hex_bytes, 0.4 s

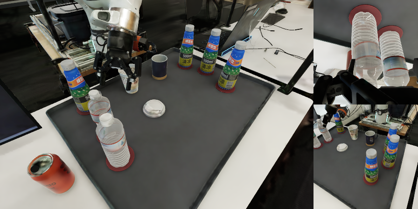R -136 302 375, -18 80 -58, 96 0 -29, 88. Camera 477, -1 71 71, 100 1 0

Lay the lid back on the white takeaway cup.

A1F9FC85E730AA55DE005
